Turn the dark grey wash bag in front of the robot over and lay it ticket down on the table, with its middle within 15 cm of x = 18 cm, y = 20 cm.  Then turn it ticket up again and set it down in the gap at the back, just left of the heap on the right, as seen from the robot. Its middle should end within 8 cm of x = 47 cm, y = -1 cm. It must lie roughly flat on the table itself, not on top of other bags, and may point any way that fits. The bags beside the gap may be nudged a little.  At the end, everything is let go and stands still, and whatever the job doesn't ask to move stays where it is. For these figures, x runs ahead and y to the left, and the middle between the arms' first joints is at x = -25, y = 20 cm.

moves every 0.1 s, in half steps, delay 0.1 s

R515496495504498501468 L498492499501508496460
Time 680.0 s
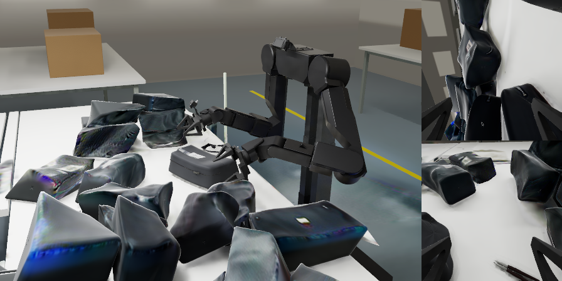C520 R466665728413536466465502594099e571677779 L505667622413538469537592511099e617649602

R532494488510494502468 L497482497503518491460
R562488476518488504481 L492462493503530486460
R583488465521484506500 L484444490501540485460
R596488452525480507500 L472442500502548482461
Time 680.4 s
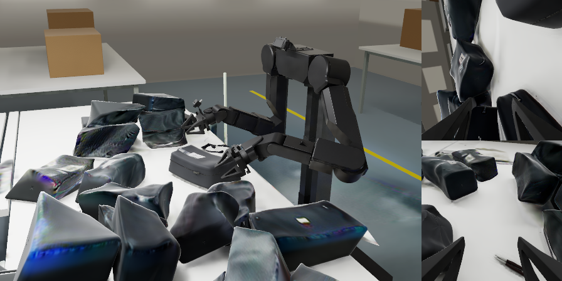C520 R472663726413537467461493592066e574677780 L505666625414549487548587508041e615643598

R598484449529478509500 L465452513506554477477
R597486440529474509500 L454470521508556473500
R590490441529476509500 L451488523507554470500
R578500439529476509500 L441504532507552470500
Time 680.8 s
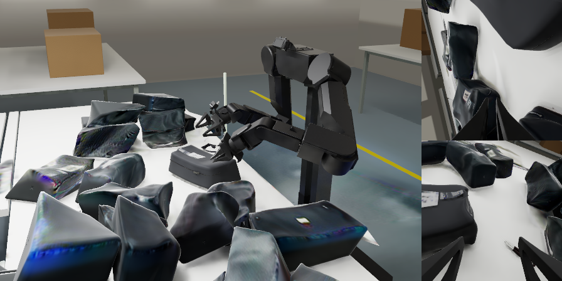C520 R489661717416540464451470582067e580676782 L499658632427563527562577490009e601629589

R573504435527476508500 L435512544509554471500
R564512432530476507500 L429522559510556467500
R559518428530476507500 L428530557508554467500
R544520433524480505500 L430532545506546472500
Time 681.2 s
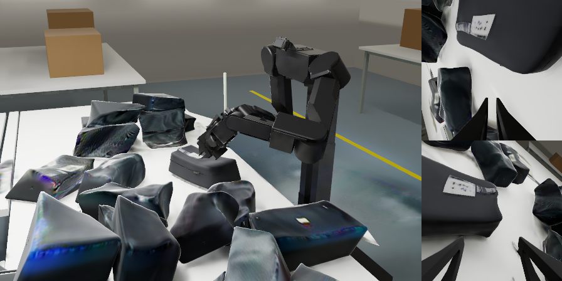C520 R502663705419544462442447562067e580676781 L486660645465572560567564462010e574616591

R532518437520482503500 L439536537505538474500
R515514448516488504500 L457532518501524479500
R507508458509490503500 L463526508499514487500
R503506474504494501500 L482512498498506493500
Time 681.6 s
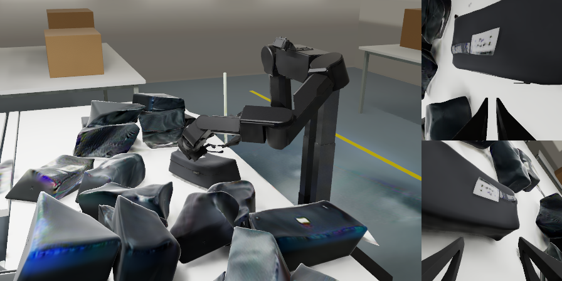C520 R506665697421547460439439550067e578677779 L478665654490572568564557449010e554609600

R502504484 L490508488
R500500487 L496500492
R502500488 L498498495
R502500488 L497498497
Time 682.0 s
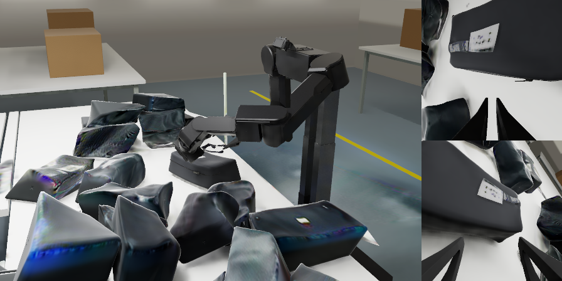C520 R506666696421547460438438549067e577677778 L477666653490573568565556449010e552608602

R502500488 L497498497
R499500491 L499498497
R500498496
hold
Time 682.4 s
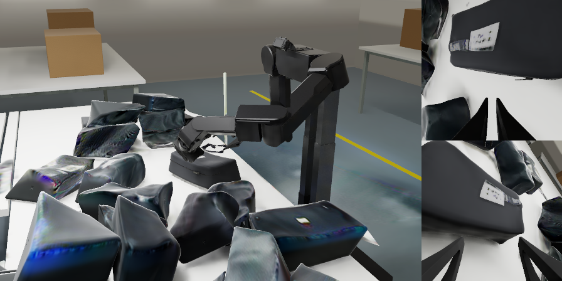C520 R507666695422547460438438549067e577677777 L477666652490573567565556449010e552608602

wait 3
R504526500 L503524499
R506550500 L503550497
R516588502504500495500 L508576496
R523610506507500492500 L515598501502500494500
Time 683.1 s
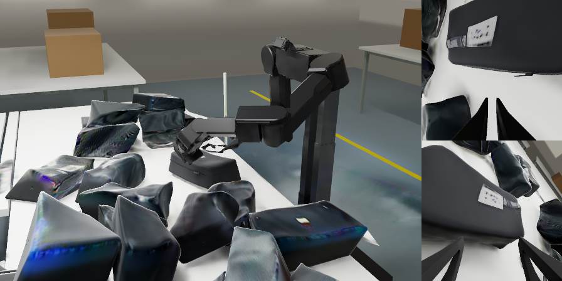C520 R505670693419542458441438552067e578677778 L476671651488574567564557448010e552611603

R521606506510500491500 L515590506
R511592504509500493500 L511576506
R503562499504500495500 L511546510
R501546498506500496500 L515530516
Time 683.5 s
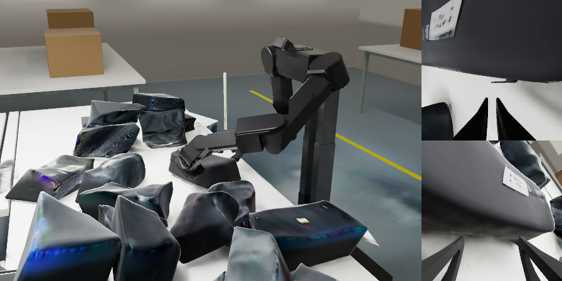C520 R506684692421545459439438550067e582677779 L477684652490574567564556448010e551617605

R502526501 L513516516
R502512501 L510506512
R502504501 L507504509
L505504508
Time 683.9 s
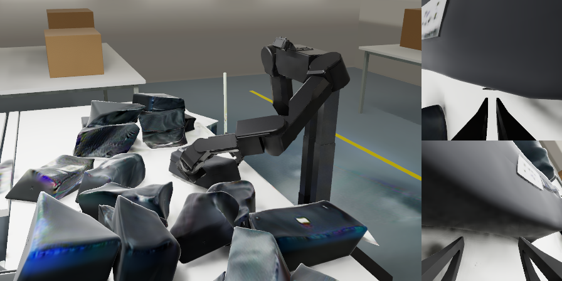C520 R506687692421547460439438549067e582677779 L478686653490574567565556448010e552618606

R501504503 L506504507
R501504503 L506504507
R501504503 L506504507
R501502503 L503502503
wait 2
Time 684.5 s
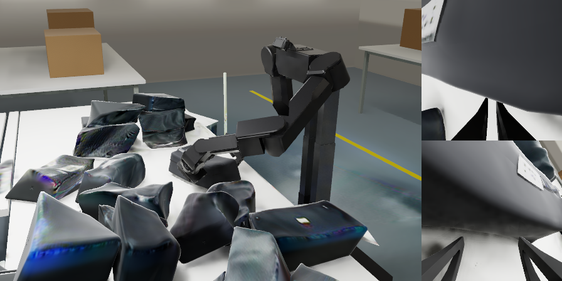C520 R506687692421547460439438549067e582677779 L479687653491574567565556448010e552619606

hold
R494502493 L507500509
R487500484 L513500517
R482500479 L518498526
R476494478 L517498517
R480494484 L512496509
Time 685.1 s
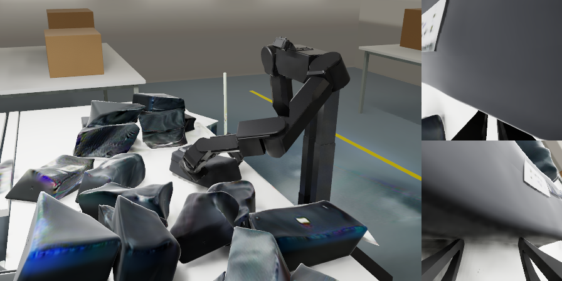C520 R505688690421548461438438549067e581677776 L481687657490574566565556448010e553620605

R482494485 L516500514
R485492488e476502495 L513502517
R488492491e477502498 L513504517
R488492491 L512504519503504499500
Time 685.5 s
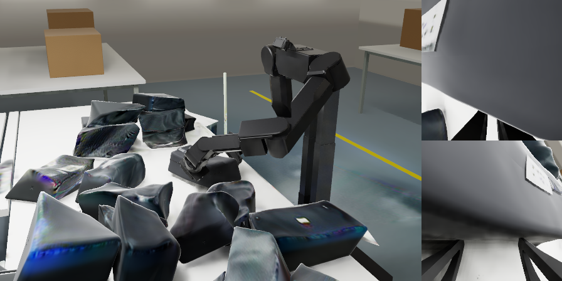C520 R504688689421548462438439549067e579678775 L481686655488574566565556449010e554620604

R490490492 L514506520503506497500
R490490492 L514504520503506497500
R490490492 L514506520503506497500
R489490494 L512506519503506497500
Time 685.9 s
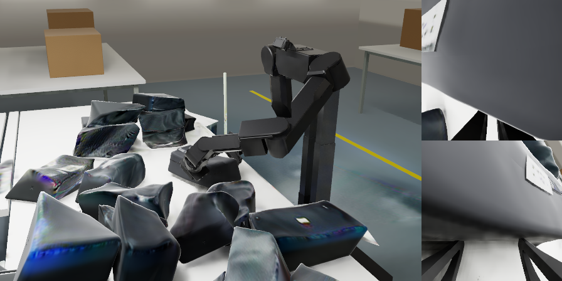C520 R504689688421548462438439549067e579678775 L481686655488574566565556449010e554620604

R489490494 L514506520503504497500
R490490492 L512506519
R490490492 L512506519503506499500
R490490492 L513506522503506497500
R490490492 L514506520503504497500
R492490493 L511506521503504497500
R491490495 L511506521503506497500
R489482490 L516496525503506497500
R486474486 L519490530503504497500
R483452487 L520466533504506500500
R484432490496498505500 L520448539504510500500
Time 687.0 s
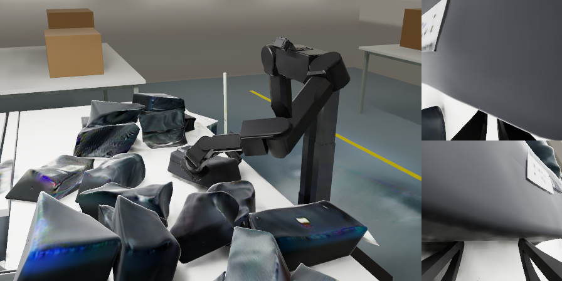C520 R504689688422551463437438547067e577678775 L482685654487575565567554450010e556619603

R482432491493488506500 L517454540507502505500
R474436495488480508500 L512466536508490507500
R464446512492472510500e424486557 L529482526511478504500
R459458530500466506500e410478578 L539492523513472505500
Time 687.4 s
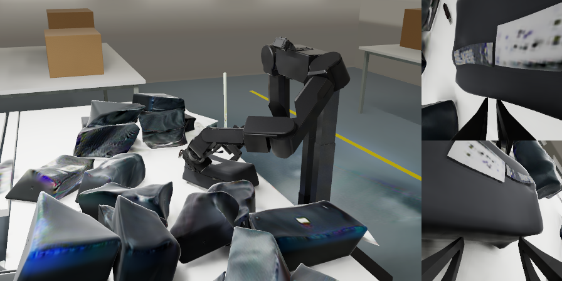C520 R504682685431551449429442539068e569676779 L483677657477572565570559459010e562621600

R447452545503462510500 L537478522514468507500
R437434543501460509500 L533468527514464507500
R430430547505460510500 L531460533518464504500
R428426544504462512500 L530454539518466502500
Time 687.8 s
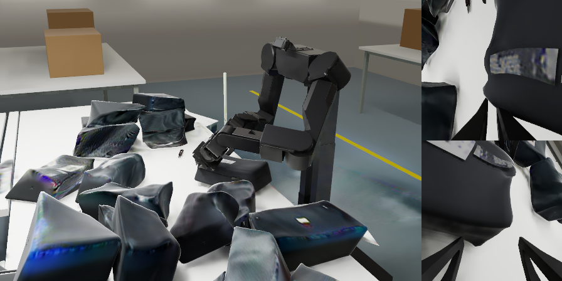C520 R498677691452554431419443511068e550669793 L488673658456566561576563487010e575633599

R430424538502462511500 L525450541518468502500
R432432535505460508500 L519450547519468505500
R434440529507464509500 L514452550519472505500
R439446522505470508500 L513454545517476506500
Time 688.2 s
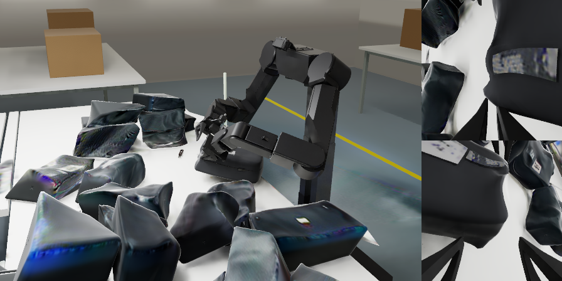C520 R489666697473555421422439484068e530656803 L491665662440560553576564515010e585646604

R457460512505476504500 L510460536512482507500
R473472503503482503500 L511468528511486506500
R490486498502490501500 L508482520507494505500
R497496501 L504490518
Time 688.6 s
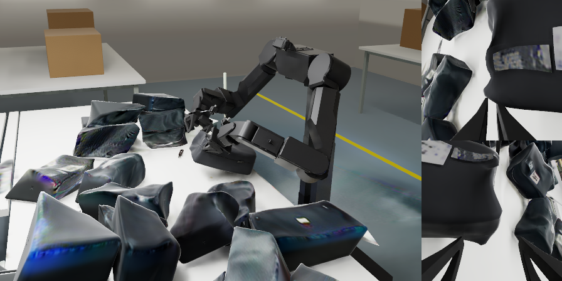C520 R482660699482557420426438472068e520647804 L493660665432555548571565528010e589653609

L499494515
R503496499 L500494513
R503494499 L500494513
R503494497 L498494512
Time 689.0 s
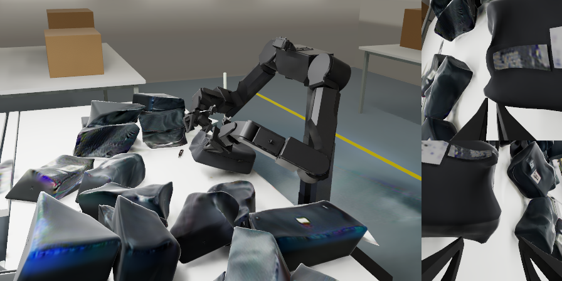C520 R482660699483558420426439472068e519646804 L493660666432555549571565527010e590653609

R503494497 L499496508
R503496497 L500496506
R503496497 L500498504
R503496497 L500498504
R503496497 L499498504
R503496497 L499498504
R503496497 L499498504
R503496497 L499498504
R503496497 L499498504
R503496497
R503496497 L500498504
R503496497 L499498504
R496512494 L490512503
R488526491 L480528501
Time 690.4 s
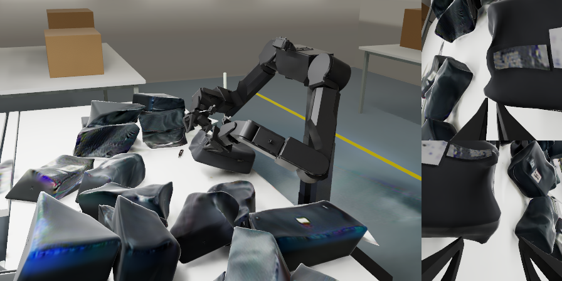C520 R481660699483557420426439472068e519646805 L493659666431554549571565527010e589654610

R483550489 L472554500
R480564486 L467574496500500494500
R486566486 L474576497501500492500
R493562485 L481574495501500492500
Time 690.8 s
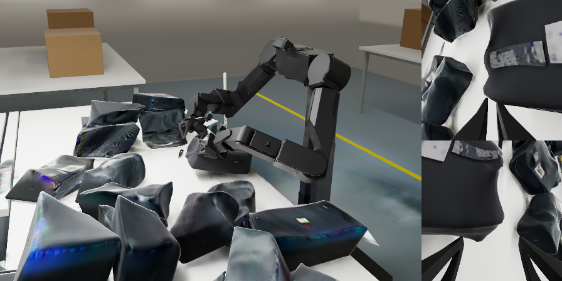C520 R476670699482558420427438471068e519646804 L487669666431552550570566527010e588654611

R501548485 L487558495498500493500
R507538486 L492546497498500493500
R513526500 L506528483
R516520514 L521520465
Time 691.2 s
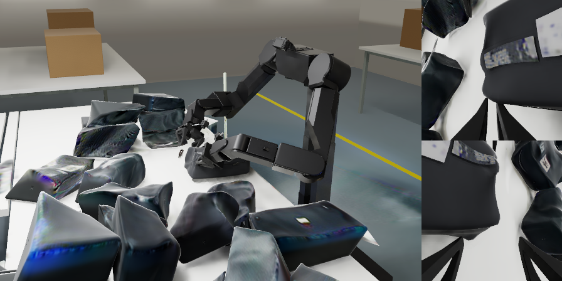C520 R473675698482557420427438472068e520647804 L486676666432553551571565527010e589655611

R551532534 L566528458496496499500
R583546552503498499500 L610540462496492499500
R619564570506496496500 L644558479496492494500
R624564574505496498500 L643552493495492496500
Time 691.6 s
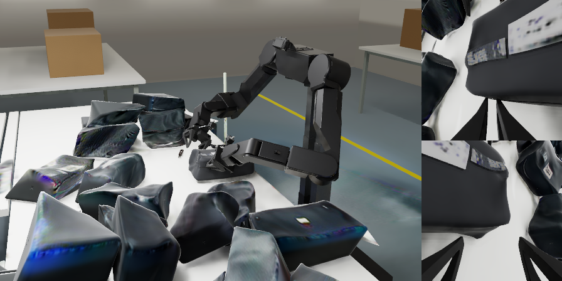C520 R484679702484555418427438473068e525649808 L500680665432552552571564528010e600656610

R601544554 L606532507494496500500
R579534540505498498500 L578524508494496498500
R539518523 L533512491494496500500
R516512519 L514508480494498498500
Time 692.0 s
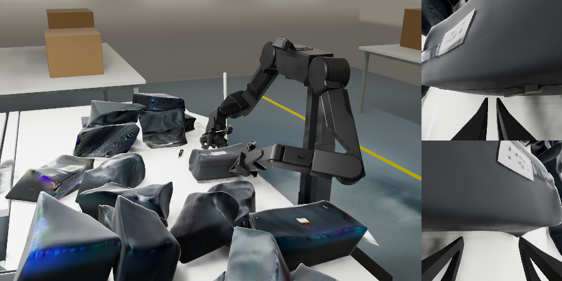C520 R502686709487554417427438471068e537649818 L519686671431552551571564530010e619657610

R504512518 L503512469492496497500
R501514520506502502500 L501512468492496497500
R502512518 L500512470492496497500
R506512513 L500512470492496497500
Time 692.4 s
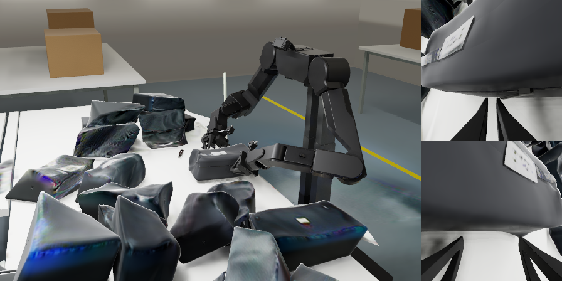C520 R502687710486555418427438470068e538649819 L520686670431552551571564529010e620656610

R502504505 L500510477494496498500
R499502504 L499506487
R499500504 L497506490
R499500504 L499506491
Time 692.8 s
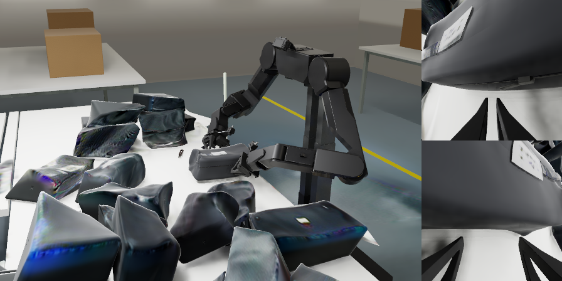C520 R502687710486556418427439470068e538649819 L520687668431554549571565529010e620655609

L498504493
L500500496
hold
hold
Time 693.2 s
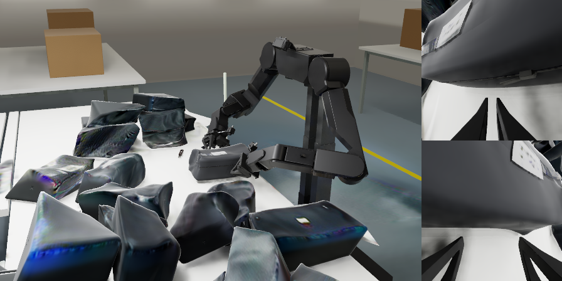C520 R502687711486556418427438470068e538649819 L520687667431554548571564529010e621655609

R504500500500496500500 L511500506500496500500
R511500500500492500500 L519500511500494500500
R520500492500492500500 L527500531503494499500
R524500481500492500500 L520492544504496501500
R529500468501492498500 L505488549
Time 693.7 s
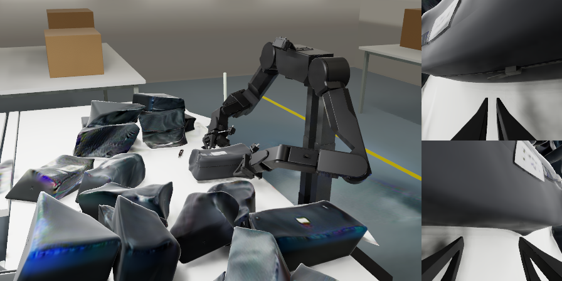C520 R504687711488556418428438468068e538649819 L523689668429556542570564532010e624657611

R525500460 L493488553505502504500
R517492459494496498500 L491490541
R514486462494496500500 L495490532
R505488474 L497492520
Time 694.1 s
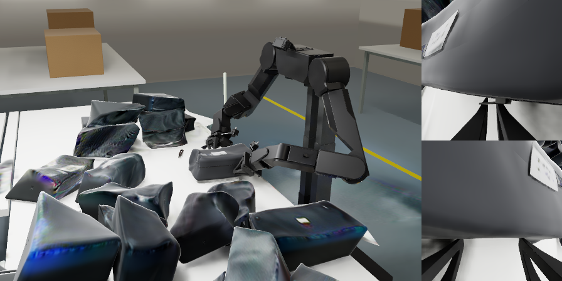C520 R507689709489559420428440466068e538650818 L523689673429556542569564533010e623659614

R505488474496496500500 L497490520
R505488474494496500500 L497490520
R506488477494496500500 L498490518
R506490477496496500500 L498490518
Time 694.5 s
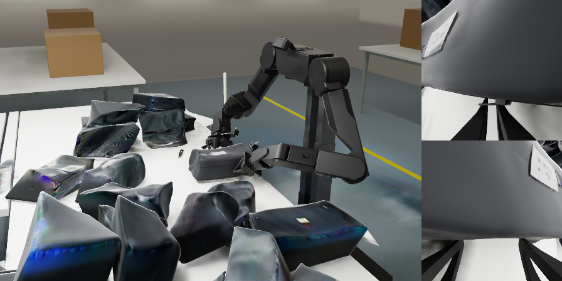C520 R507689709489559420428440465068e538650818 L523689673428556542569564533010e623659615

R506490477 L498490518
R508490479 L498490518
R508494484494496498500 L499490519
R509494486 L500492517
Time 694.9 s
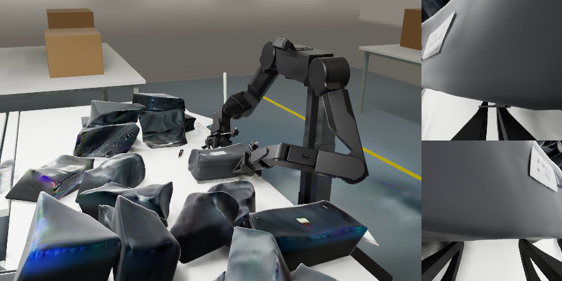C520 R506688708489558420429439465068e538650817 L522689672428556541569565533010e623659615

R509494486 L500492517
R509494486 L499492519
R509494486 L500492517
R509494486 L500492517
R509494486 L500492517
R509494486 L500492517
R509494486 L500492517
R509494486 L500492517
R509494486 L500492517
R510486484 L499484521
R513478483 L497476525
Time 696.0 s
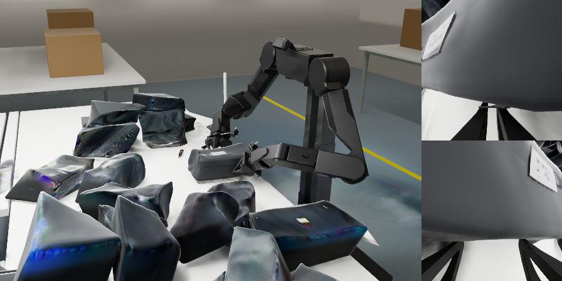C520 R506689708489559420429439465068e537650817 L522689672428556541569564533010e623659615

R511456483 L497454525506504502500
R513434481494496500500 L497434525505504504500
R498426478492498504500 L480424520505506508500
R487430476490500503500 L467430515507510509500
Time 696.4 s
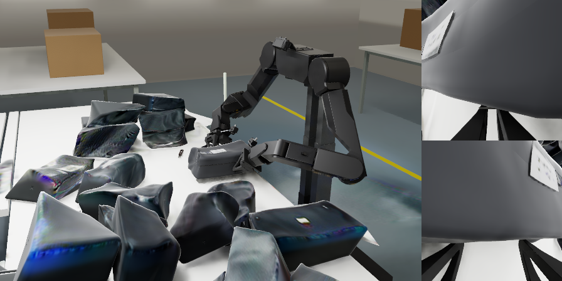C520 R506684708489561421427441465068e536650816 L522685672430559540571563532010e620659614

R467436473490502503500 L445434512508512507500
R452438467493502502500 L431438507506510507500
R437434462493502502500 L413434498506508507500
R430432459491502501500 L412434497507508505500
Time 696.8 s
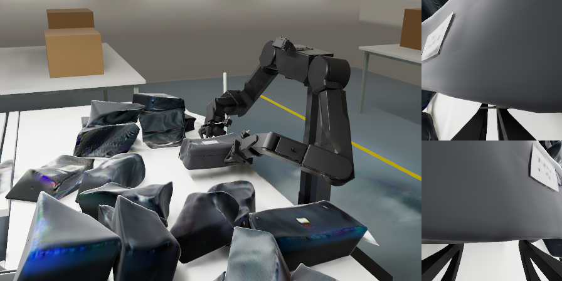C520 R497675706485560422427440467068e530648814 L511675670431558544572563529010e609657611

R438438460492502499500 L415436494507508505500
R441440463492502499500 L427442496507508505500
R465450468492502497500 L451450501506506502500
R481454476492502497500 L468456507506506502500
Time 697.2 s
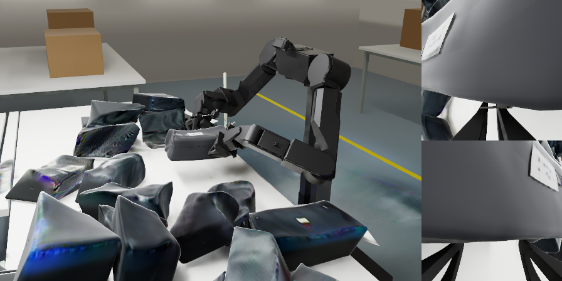C520 R483665702482559421427439470068e521646808 L497665666432557546572564527010e594654608

R499470480494498498500 L486472516506506502500
R504482482494496500500 L495484519508504503500
R508488484494496498500 L499490521508504503500
R510490484494498498500 L501492520506504502500
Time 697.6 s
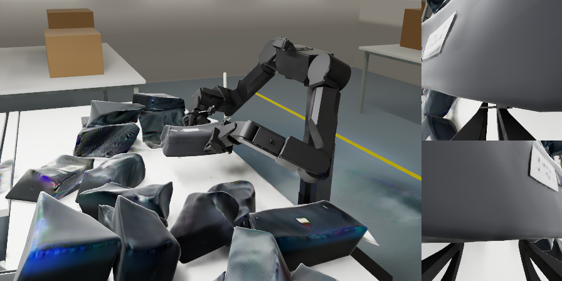C520 R481661701481559421426439472068e519645806 L493661664432557547572564526010e590652607

R510490484494498498500 L501492520506504502500
R512490485494496498500 L503492520506504502500
R512490485494496498500 L501492520506504502500
R510490484494496498500 L501492520506504502500
R510490484494498498500 L503492520506504502500
R510488484494498498500 L503492520506504502500
R512488485494496498500 L503492520506504502500
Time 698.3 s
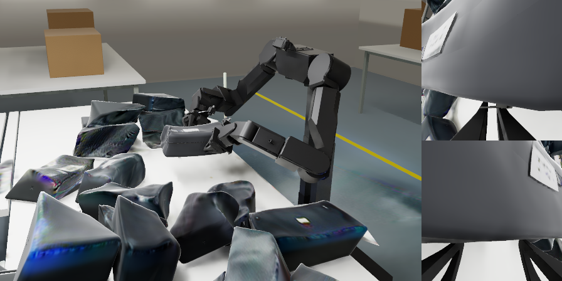C520 R481661701481559422426439472068e519645806 L493661664432557547572564526010e590652607

R512488485494496498500 L501492520506504502500
R512488485494496500500 L501492520506504502500
R510480484493494489500 L500484523511506493500
R512472485495492479500 L499474525517510487500
R502458484492490469500 L492462523526512482500
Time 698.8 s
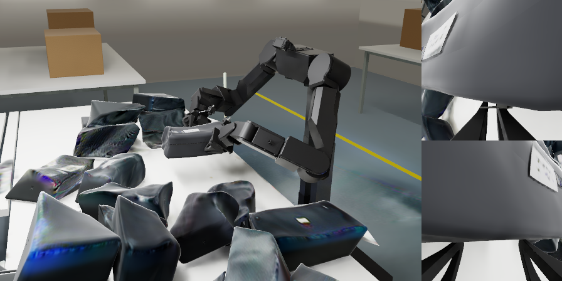C520 R482661701487561422422445470068e517643805 L494661665437559551576558528010e588650607

R500456483490490462500 L491456524532512476500
R500460483491490456500 L491458524538512471500
R504468484495490451500 L495464526540514468500
R506474485495490449500 L499474525538512465500
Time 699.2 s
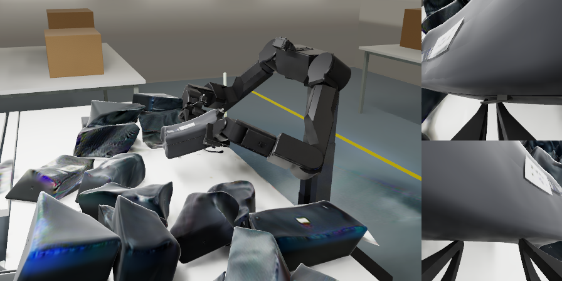C520 R481652701510557418410470468068e511637803 L493652665452556567588533535010e582644604

R508476484493492449500 L499478525539510463500
R507482486493494449500 L500482528541510464500
R507486486495496449500 L499484527540508466500
R508490484496498447500 L499484525538504465500
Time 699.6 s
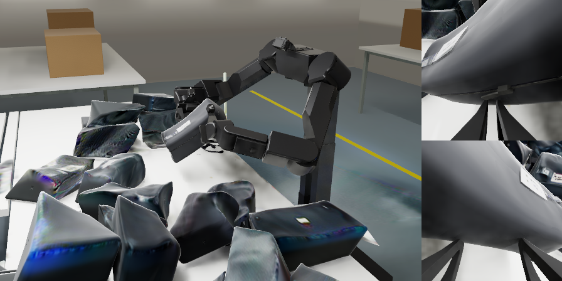C520 R481647700531545416406504467068e505630802 L493648665467545583593498537010e577638600

R510494484495498449500 L501486526538502465500
R512500485497500450500 L502488529538502465500
R513502488497502450500 L502490529538500465500
R516502487499504451500 L504492529536498466500
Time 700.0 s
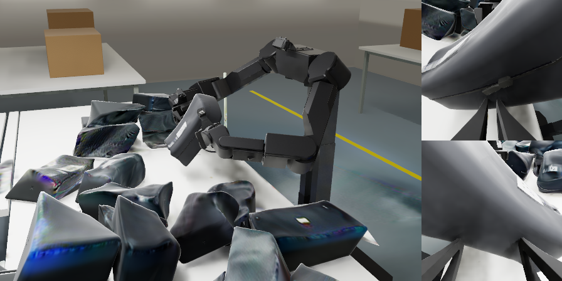C520 R481645700542527413412537470068e502627801 L492646665474529592586463536010e576636599

R517502487499504451500 L506494530537496464500
R522506487498506452500 L510500531537496464500
R521510489499508451500 L515508533537494464500
R529512490500508449500 L519508535535494464500
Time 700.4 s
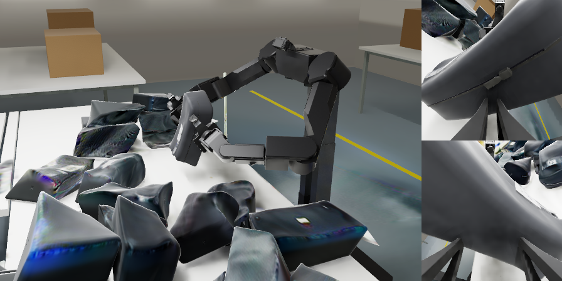C520 R478643698539511409428565477068e503627802 L490645664469511594569434530010e578637599

R538514490502506449500 L521500535533494463500
R541508492502508449500 L518490532532492465500
R543508493502510449500e538536525 L520488533531490467500
R543506494503510452500e542540526 L522488534530488466500
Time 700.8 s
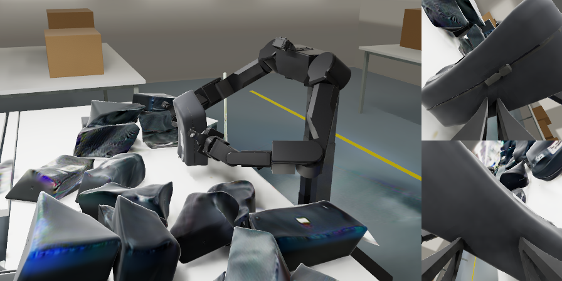C520 R478645698529501404453587487068e507629806 L490647664458501591542411520010e583640599

R539498493501512451500 L522484532528488465500
R539490493504512455500 L522476532525488467500e540538519
R539488493505512457500e567568516 L522478534525488467500e541548528
R538492495504514455500e584592503 L521478535529486468500
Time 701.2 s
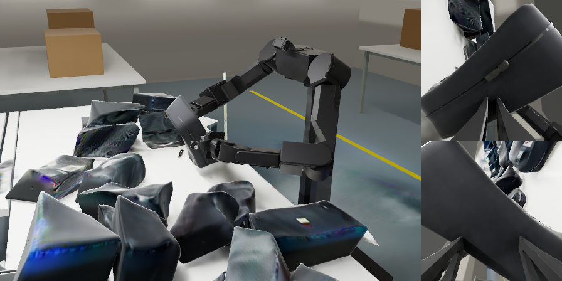C520 R478646698515501401481598498068e513635809 L490649664446502584513402511010e590643600

R533498491504518455500 L518486532523486466500
R533494486507516458500 L516490525518484464500e529548538
R535496485506514460500e568580461 L520490527518486464500e530574569
R530506488509518459500e565580450 L515496529521482465500
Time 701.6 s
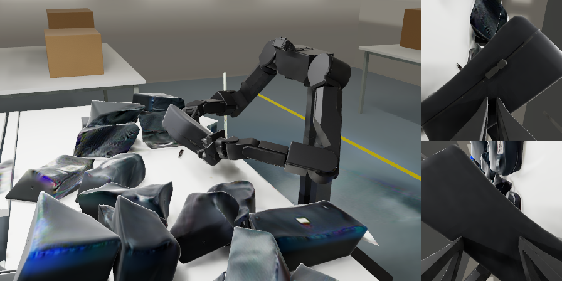C520 R479650699498511401519598511068e527650807 L491652664433513573478403496010e596652607

R525512490511518459500 L512502530518484464500
R528512489514514462500 L511506528516486463500e492564591
R523518489516516461500e537556424 L507510526514484462500e480562601
R522530487516516461500e536554415 L506524525513484460500
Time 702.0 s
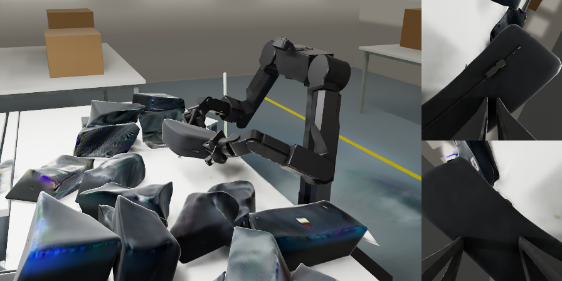C520 R480657700487531406549585521068e535661797 L492659665429531563448416484010e596664622

R521540482516514461500 L503534520511486459500
R521558484518510464500 L502552522511490464500
R514566486514508469500e524530430 L498566523510490467500e475528585
R513570483507502475500e526524446 L501570522509496476500e489522564
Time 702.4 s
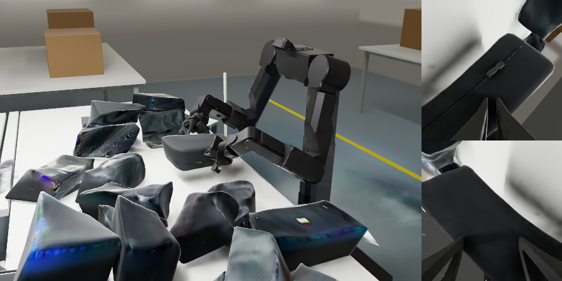C520 R481667700485547413567570526068e539668786 L494669665433548556431431477010e592670634

R512560479498502482500 L497554525512498490500
R518552485498498489500 L506548525508506495500
R524550487499496491500 L510546525507506494500
R526536486498494493500 L511534521505506493500e506510525
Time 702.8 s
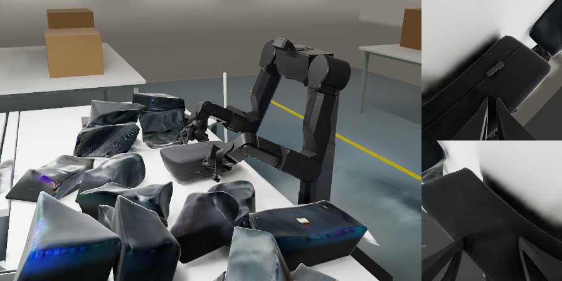C520 R479676700484551415572564525068e541670781 L492677665433551554429436472010e592672640

R525528490498494493500e519510484 L514526520504506495500e504510529
R515518506498494495500e516508491 L511506517511504500500
R514512509495496492500 L517506500507504498500
R509512521496498492500 L517508483
